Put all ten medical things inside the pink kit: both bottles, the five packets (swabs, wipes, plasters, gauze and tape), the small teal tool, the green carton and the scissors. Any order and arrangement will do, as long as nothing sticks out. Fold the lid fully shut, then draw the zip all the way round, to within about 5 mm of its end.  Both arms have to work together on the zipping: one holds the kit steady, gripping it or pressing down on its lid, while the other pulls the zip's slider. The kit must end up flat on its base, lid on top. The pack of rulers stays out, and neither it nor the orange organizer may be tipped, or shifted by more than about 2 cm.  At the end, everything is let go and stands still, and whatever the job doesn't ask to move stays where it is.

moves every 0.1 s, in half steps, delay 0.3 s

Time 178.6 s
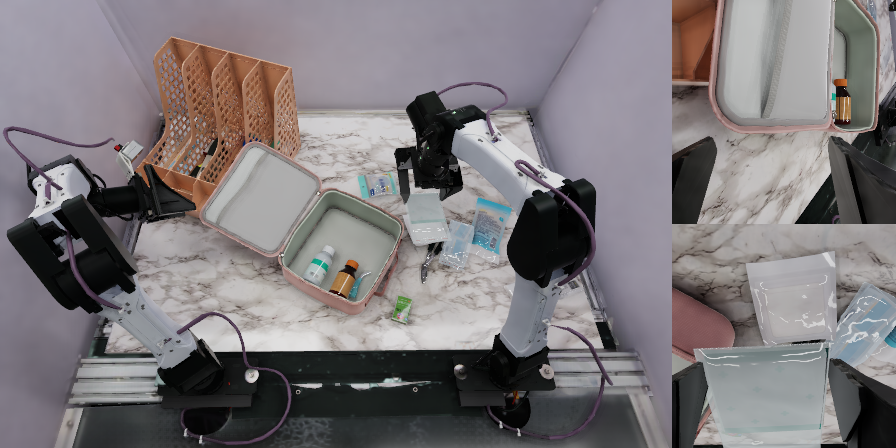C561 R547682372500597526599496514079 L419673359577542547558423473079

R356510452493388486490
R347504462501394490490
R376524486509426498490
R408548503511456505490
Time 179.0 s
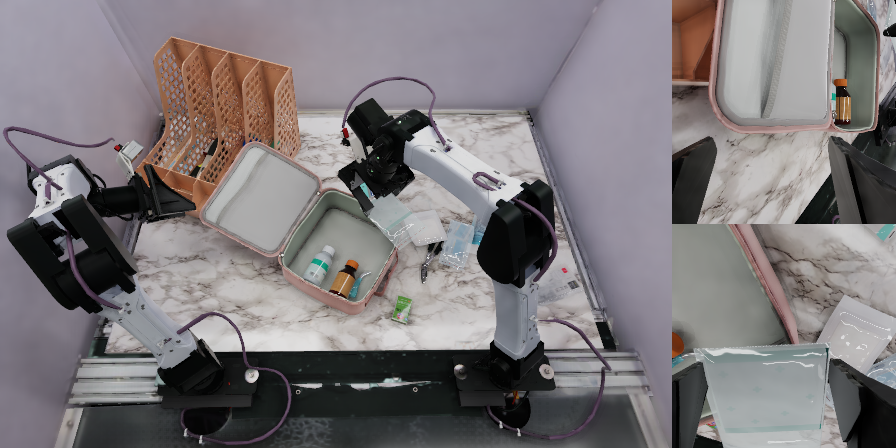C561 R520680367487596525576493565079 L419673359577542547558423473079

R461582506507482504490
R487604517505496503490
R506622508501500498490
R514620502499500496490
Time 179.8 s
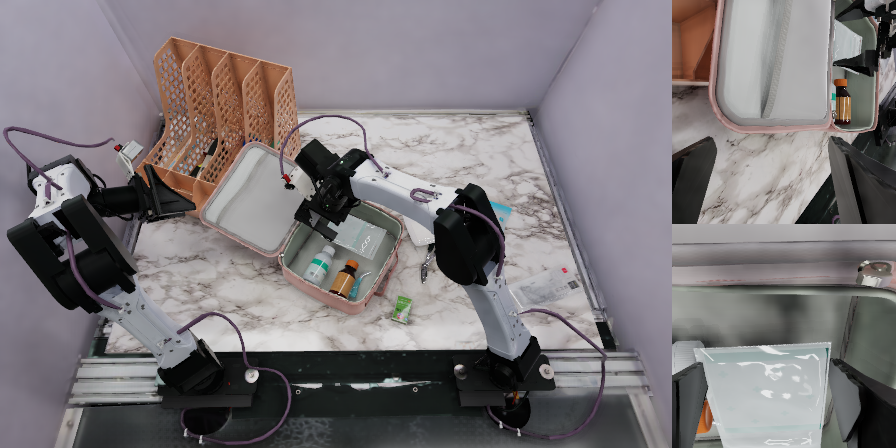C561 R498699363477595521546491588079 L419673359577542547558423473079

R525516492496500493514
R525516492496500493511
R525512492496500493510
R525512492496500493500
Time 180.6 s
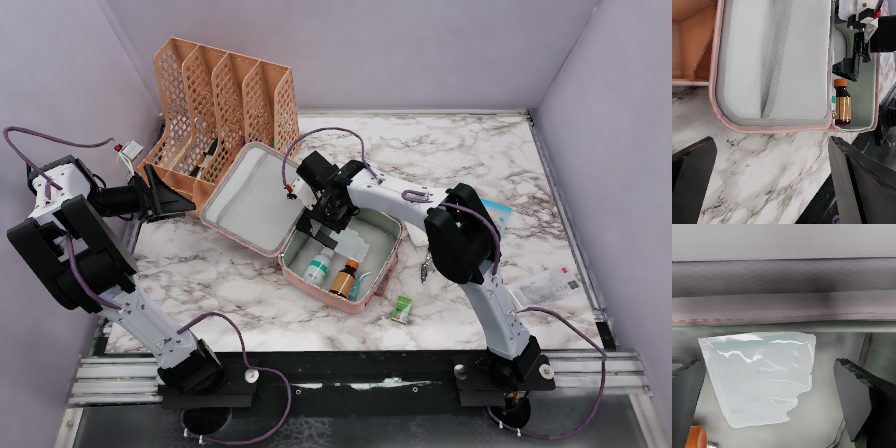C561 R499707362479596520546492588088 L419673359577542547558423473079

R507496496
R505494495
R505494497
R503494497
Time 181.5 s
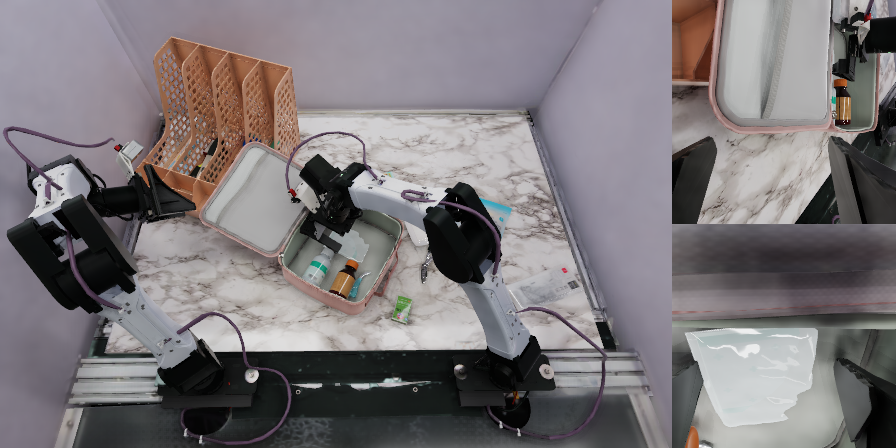C561 R501710361482597518546492589088 L419673359577542547558423473079

R498492501
R498492501
R495494503
R495496503
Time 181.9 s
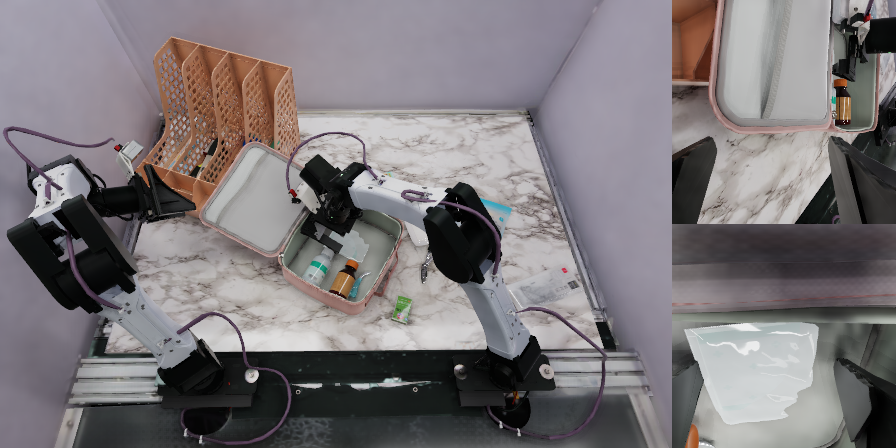C561 R502710361483597517546492589088 L419673359577542547558423473079

R495498503
R496500501
R496500501
R498500501
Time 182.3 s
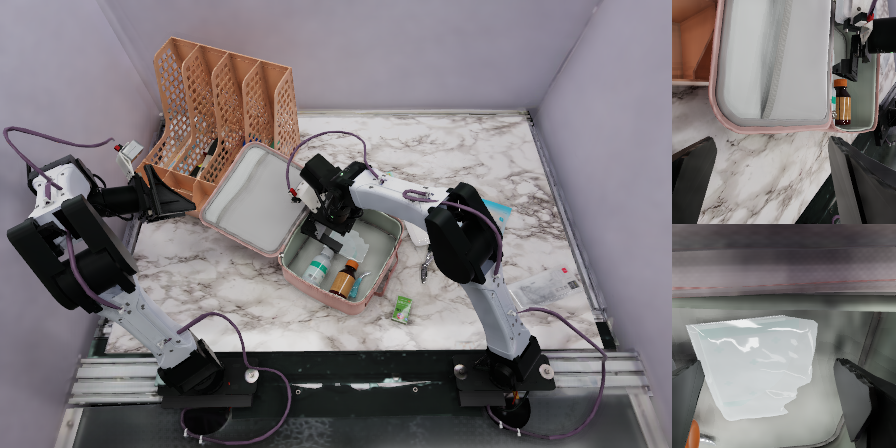C561 R502709361483597518546492589088 L419673359577542547558423473079

R497500503
R497500503
R496500501
hold
R497500503
hold
R520448480490500491500
R542396457480500480500
R536352474487510488500
R521328499499518502500
R553368518505542512500
R591416532504562516500
R647468531496580509500
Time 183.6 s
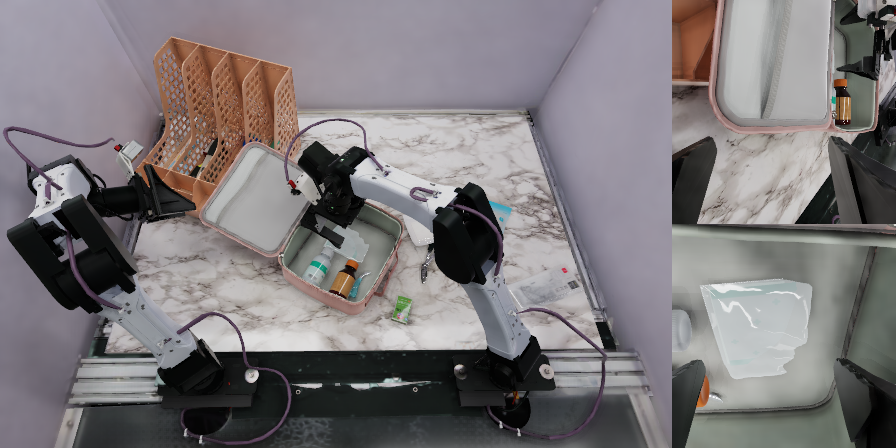C561 R503696360485598515546493589088 L419673359577542547558423473079

R673498533492588506500
R674510529492588506500
R668510528494586507500
R654512536500578508500
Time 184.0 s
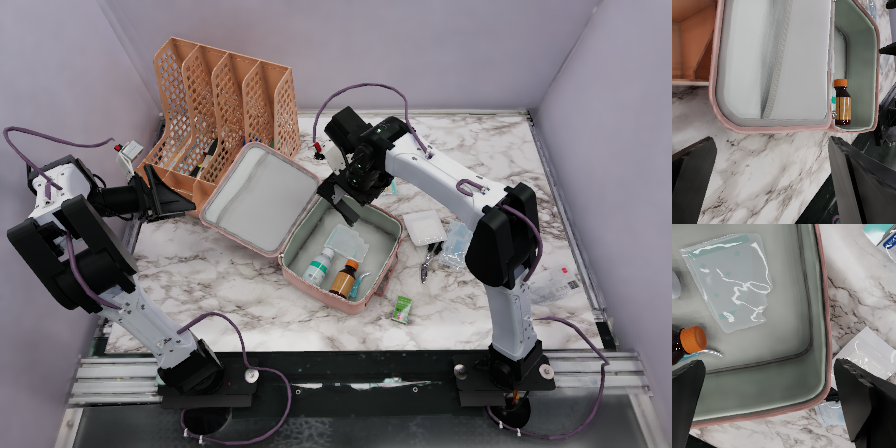C561 R516680364483596523568495574088 L419673359577542547558423473079

R643514546504572509500
R604548546509552506500
R566580540509534504500
R528606520504518501500
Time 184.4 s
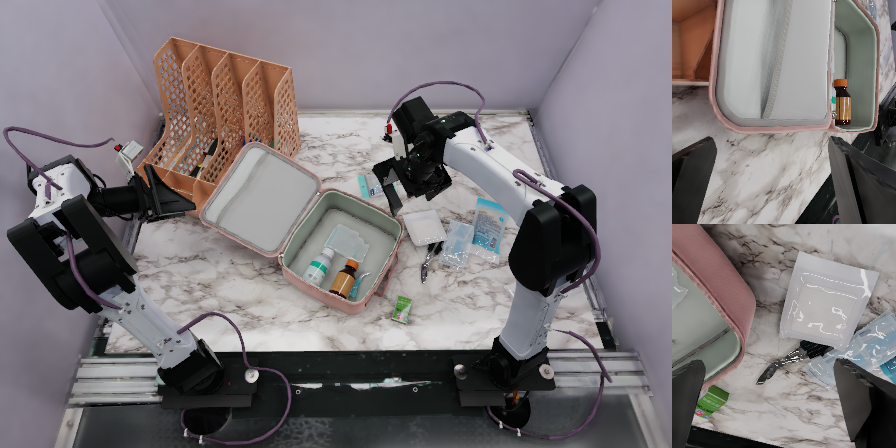C561 R544681368490596525592499540088 L419673359577542547558423473079

R508614510500508500500
R504596499494504498500
R507584487488504497500
R507564489488504497500
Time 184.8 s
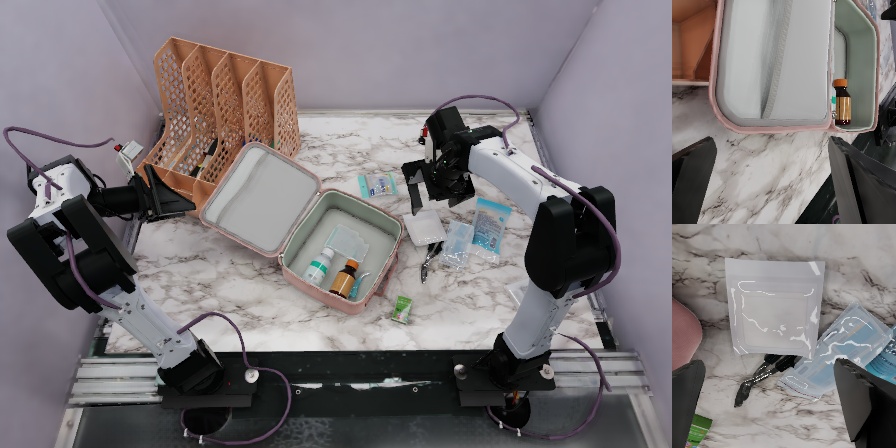C561 R556689371493596528597500523088 L419673359577542547558423473079

R507550489488504497500
R505538495490504497500
R505534497492504498500
R505534495490504497500
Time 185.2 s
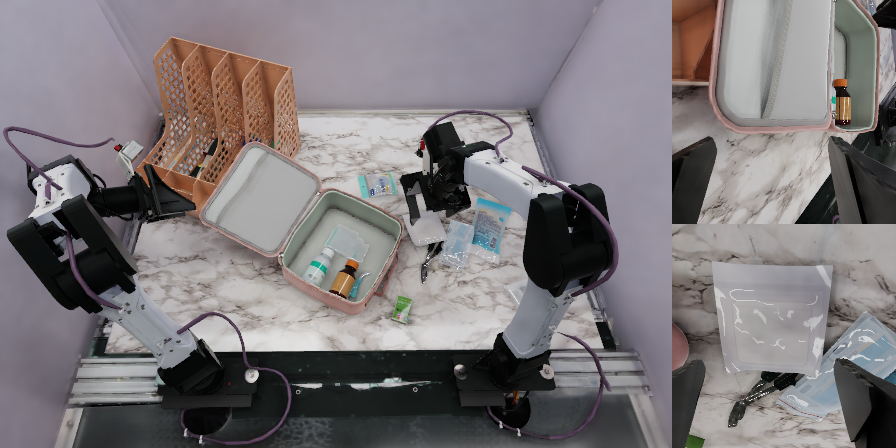C561 R556698369493596527597500523088 L419673359577542547558423473079

R505534495490504497500
R506532493490504497500
R505520495494504498500
R503506497
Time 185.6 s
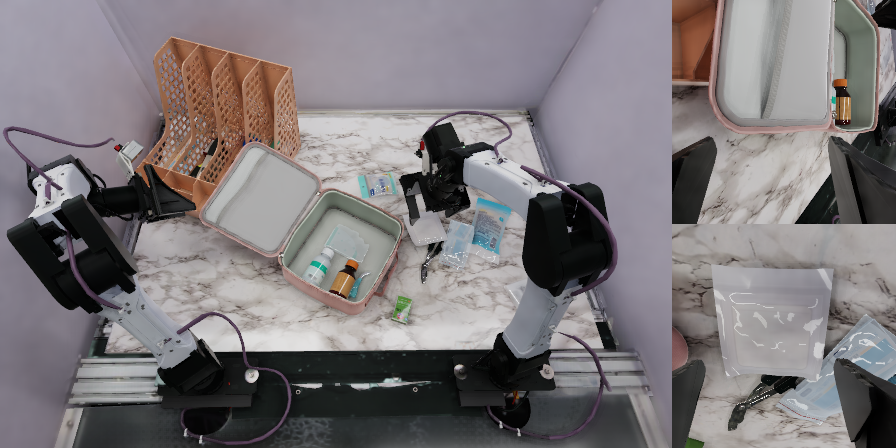C561 R556699369493596527597500523088 L419673359577542547558423473079

R502498501
hold
hold
hold
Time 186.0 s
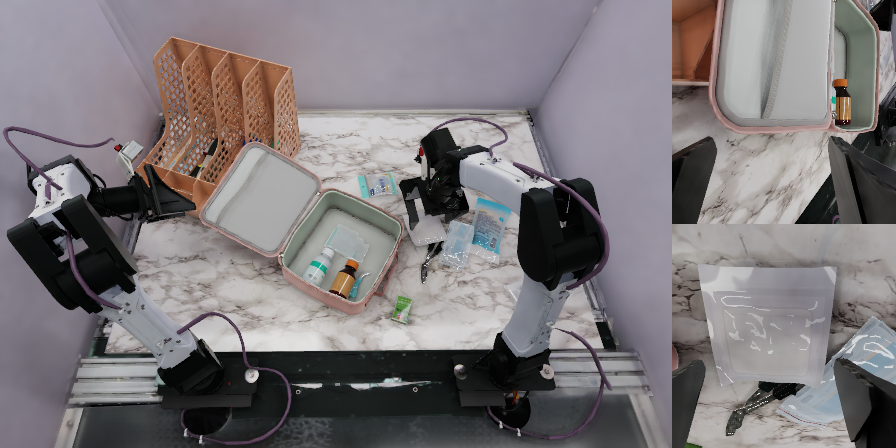C561 R557703368495597523598500521088 L419673359577542547558423473079

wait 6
R500520506502504499500
R501544513504510499500
R499554510502508499500
R500558506498504499500
R499554502
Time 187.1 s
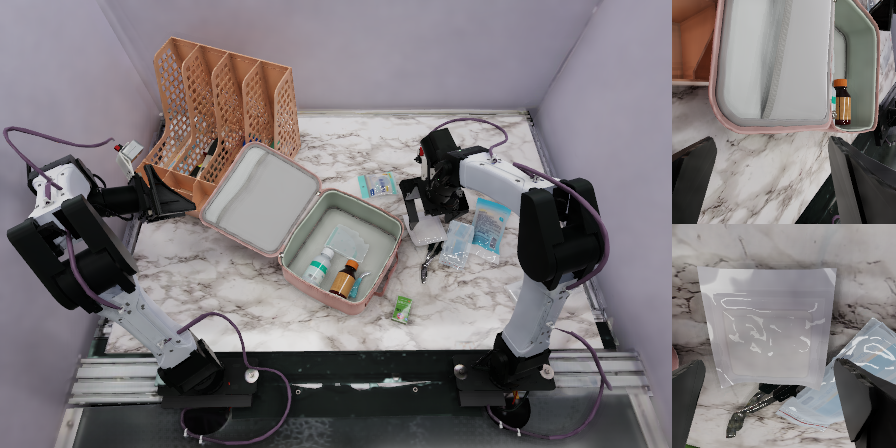C561 R557703369495597524598500521088 L419673359577542547558423473079

R501548496496500499500
R502536494
R500526494494500498500
R499514502498500499500
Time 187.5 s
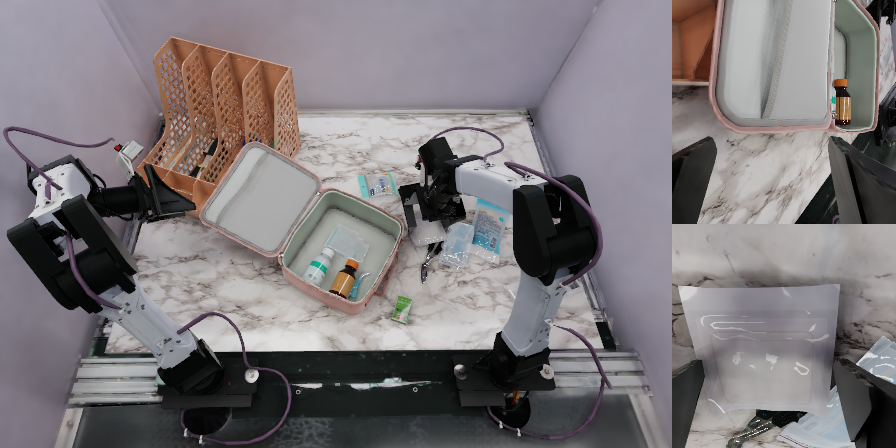C561 R557711369496597524598500518088 L419673359577542547558423473079

R498508508500500500500
R496508507
R496508507
R496508507
R498508508
R496508507
R496508507
R496508507
R498508506
R498508506
R499508504
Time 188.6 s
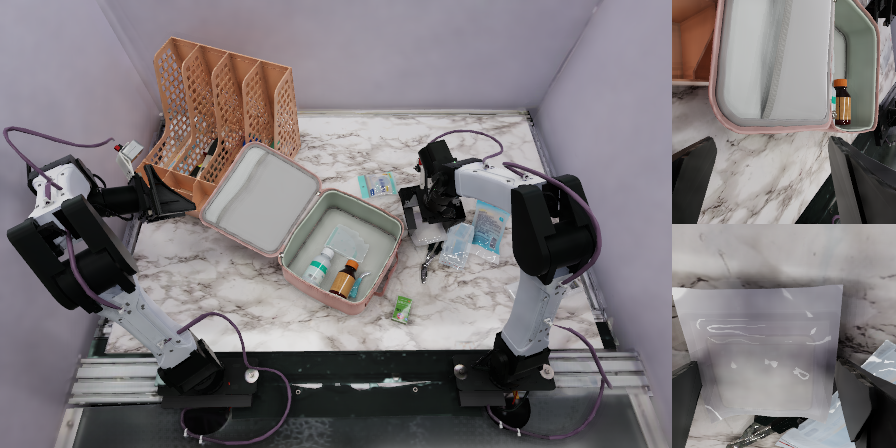C561 R557712368496597524598500518088 L419673359577542547558423473079

R499508504
R499506502
R498506501
R499508502
R499508502
R499508502
R499508502
R499508502
R499508502500500500460
R499506502500500500460
R500508500500500500460
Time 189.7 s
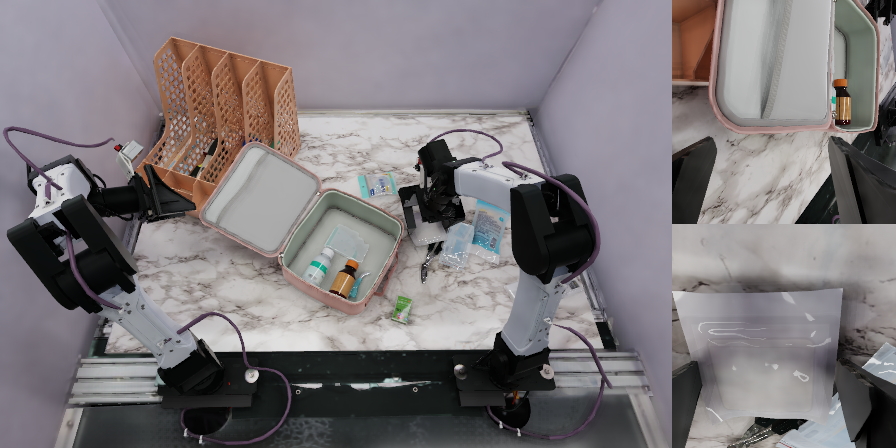C561 R557712369496597524598500518088 L419673359577542547558423473079

R500508500500500500460
R500508500498500499460
R498508499
R498508499
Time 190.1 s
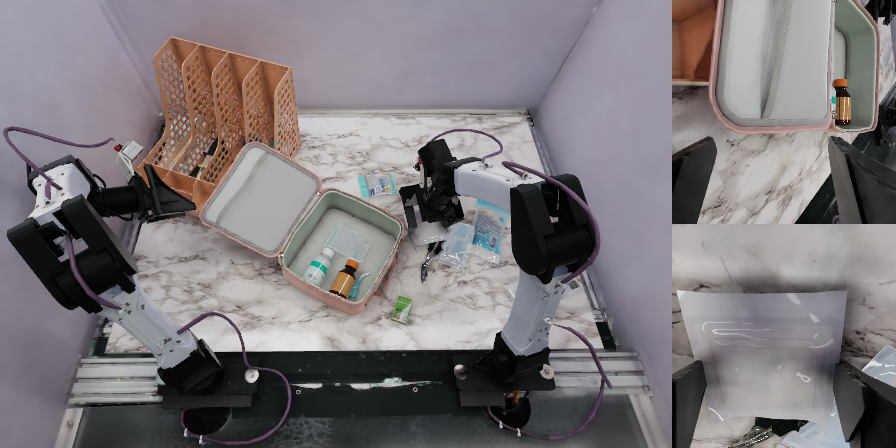C561 R557712369496597524598500518082 L419673359577542547558423473079

R498508499
R501508498
R501506498
R501508498
R499508498
R501508498
R499508498
R499508498
R500506500
R499508498
R499508498
R507478475488500497490
R513448450477500494490
R516402448477498492490
R515358452479498492490
R499336473493490496490
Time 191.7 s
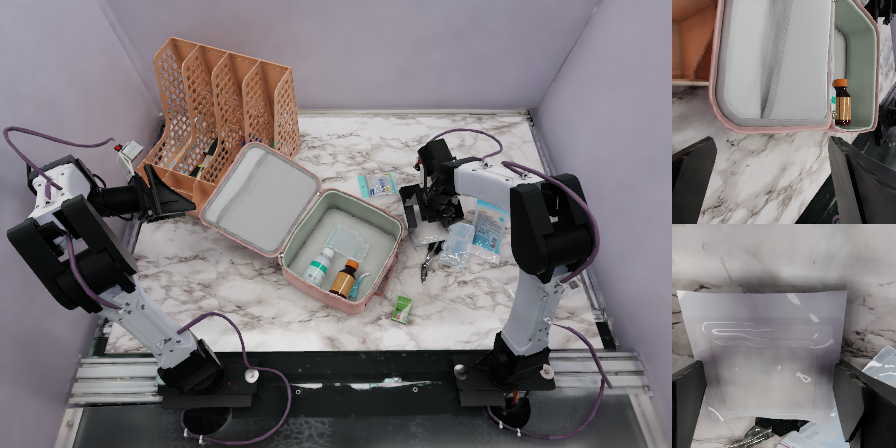C561 R557711369496597523598499518082 L419673359577542547558423473079

R485324486504484499490
R442358485511460499490
R405396477511438497490
R366438458506418493490
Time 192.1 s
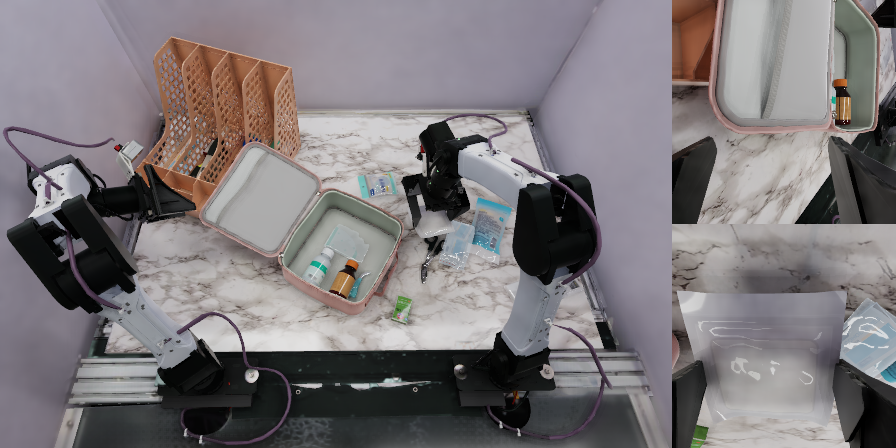C561 R558698369498598517598499518082 L419673359577542547558423473079

R350462450502408492490
R352480449499406489490
R359490446495404486490
R353488455501408490490
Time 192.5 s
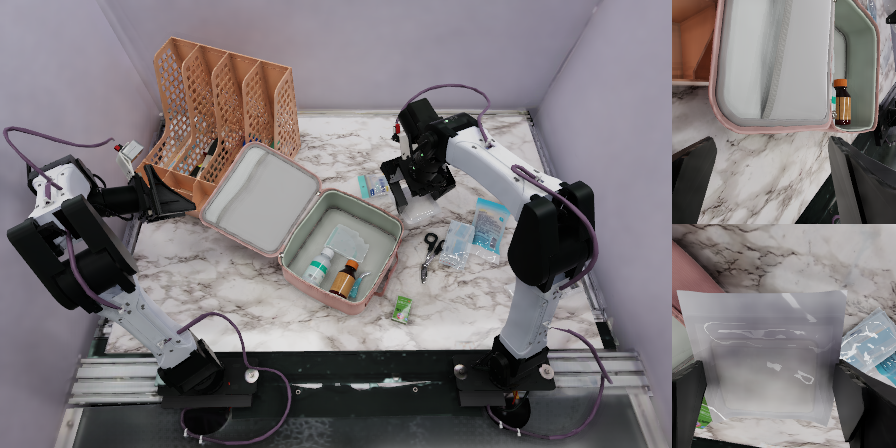C561 R542683369492597525591497542082 L419673359577542547558423473079

R343482467505412495490
R370502484511436505490
R402526497512458509490
R453558498508480508490
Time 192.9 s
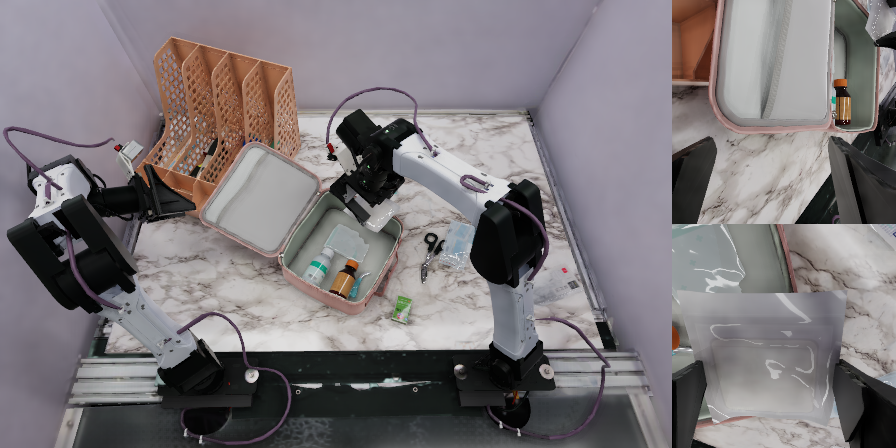C561 R520684365487597522568493573082 L419673359577542547558423473079

R478578506506490508490
R495596497501492502490
R501598490498492499490
R506576487496492499490
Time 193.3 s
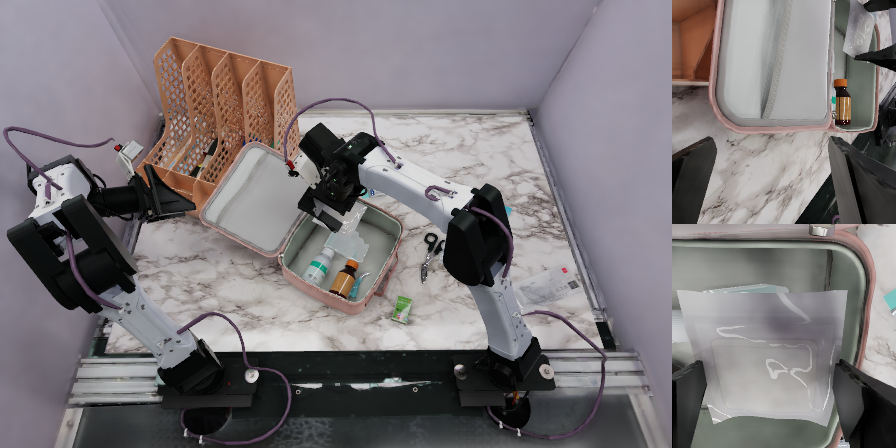C561 R501690364479595523548490587082 L419673359578542547558423473079

R508554484495494497490
R508522484496494499490
R508502486496494499490
R508500486496494499514
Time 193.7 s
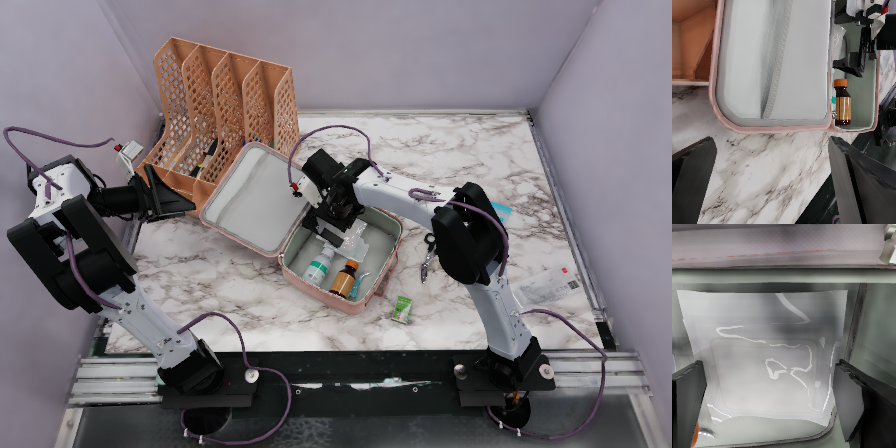C561 R502707362482596521548490587082 L419673359578542547558423473079

R508498486496494499508
R508498486496494499508
R508500484496494499500
R508500484497494497500
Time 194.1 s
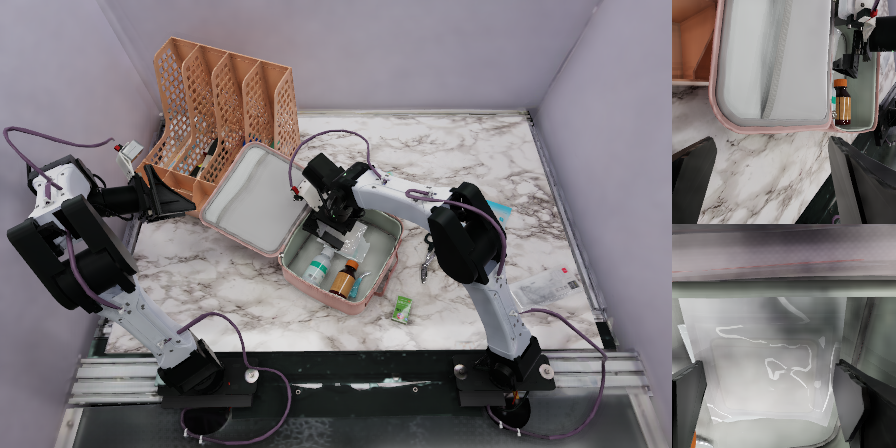C561 R502709362482596520548491587084 L419673359578542547558423473079

R508500486497494497500
R510498486497494497500
R510500486495494497500
R510498486497496497500
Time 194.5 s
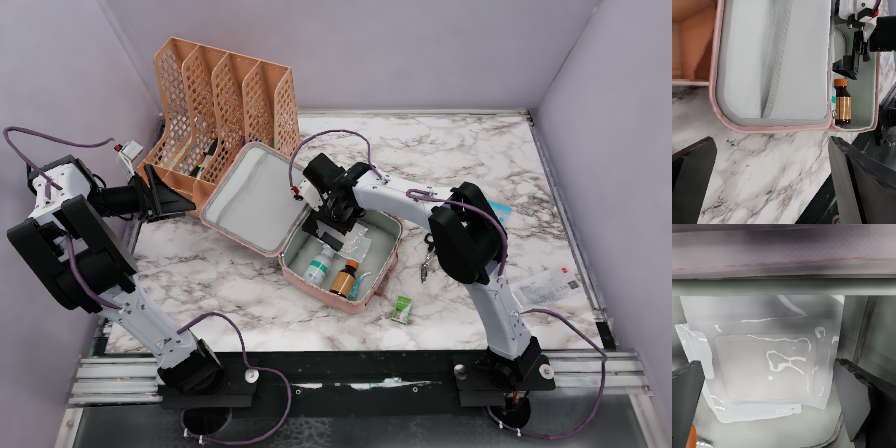C561 R502709362481596520548491587087 L419673359578542547558423473079

R509500488497498495500
R509500490
R506498493
R505498497
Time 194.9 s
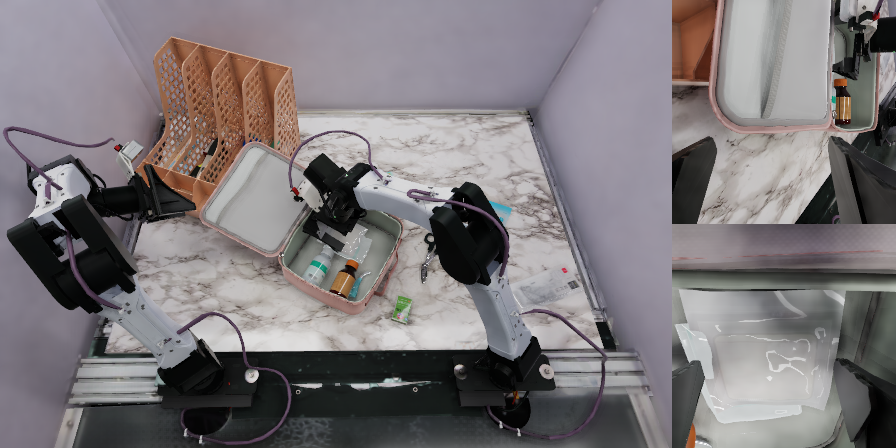C561 R503709361480596520546491589087 L419673359578542547558423473079

R504498499
R504498499
hold
hold
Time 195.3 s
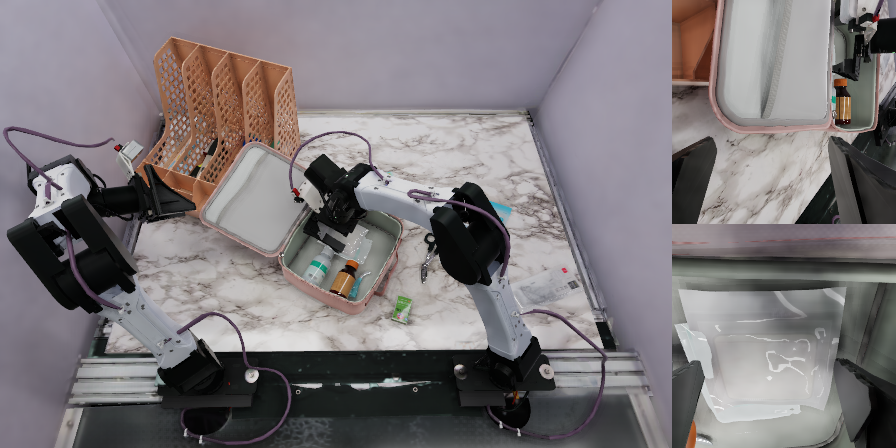C561 R503709361480596519545492589088 L419673359578542547558423473079

hold
R499498504
R498498506
R497496505
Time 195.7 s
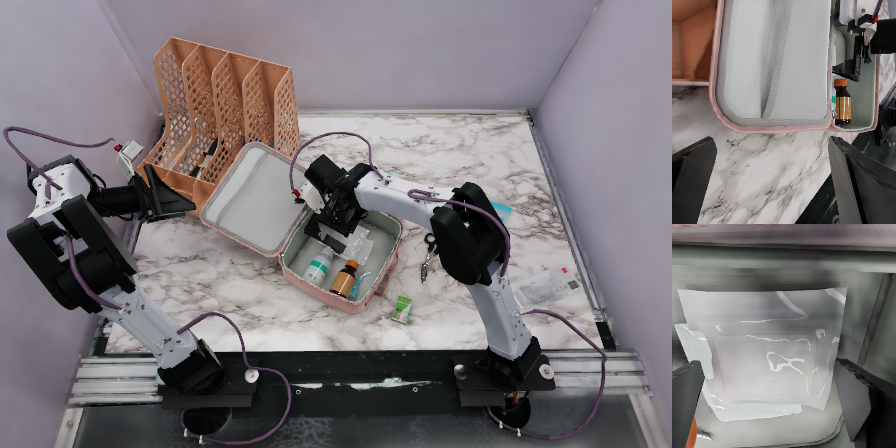C561 R504709360481597518545492589088 L419673359578542547558423473079

R497498505
R519448484492502492500
R541400463482502483500
R528356479490512491500
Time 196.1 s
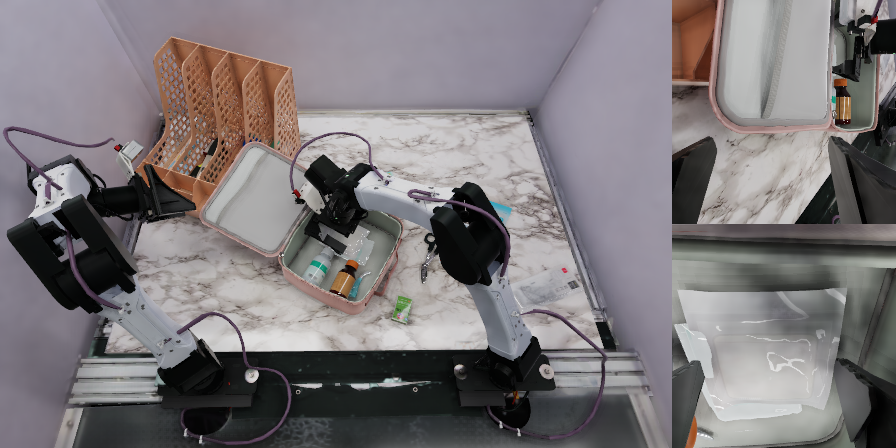C561 R504709360482597518545492589088 L419673359578542547558423473079

R502328507504520507500
R518354527515548521500
R546382539520572528500
R599424532516594525496
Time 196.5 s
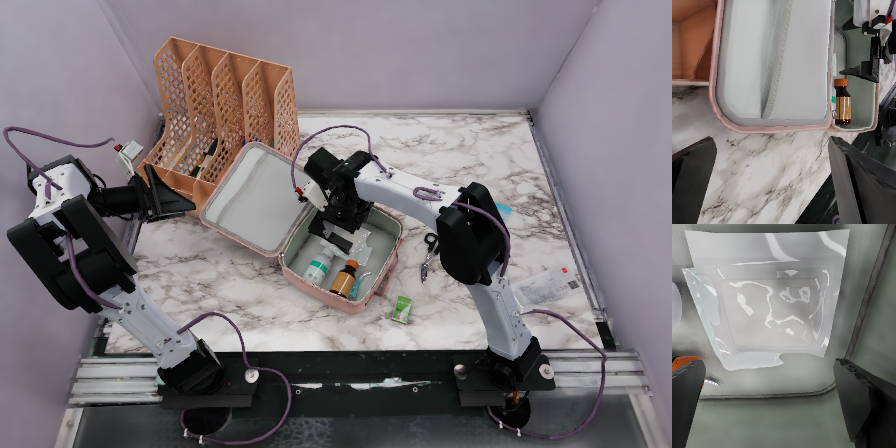C561 R508699357491599511545494589088 L419673359578542547558423473079

R634454533513606522500
R646476528511610520494
R642482527511608520500
R637482530514606518495
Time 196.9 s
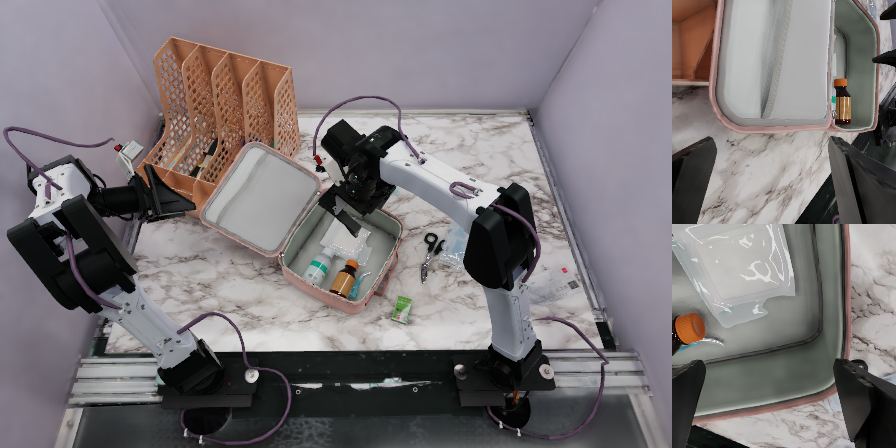C561 R518684359491598519569492572086 L419673359578542547558423473079

R636480534516604519500
R634488542520602520495
R632496547524598519500
R627524552525590517500
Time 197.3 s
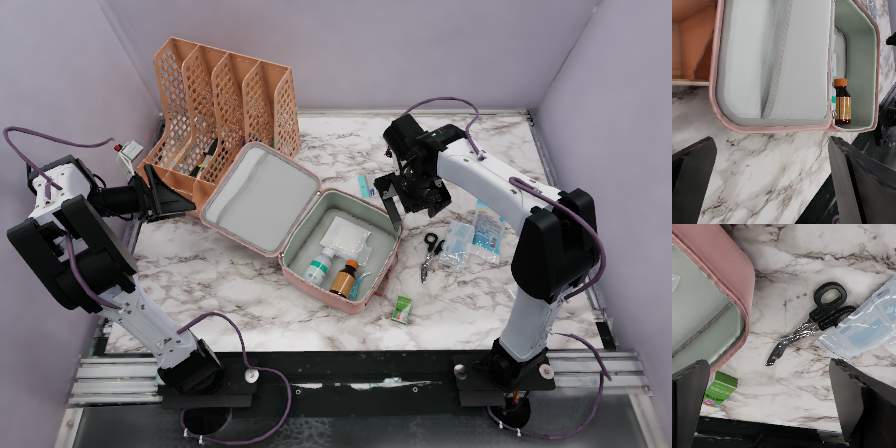C561 R545684359501598520596493529081 L419673359578542547558423473079

R620546556527582513500
R585566547522558510500
R553572541519538507500
R519556530515518504500
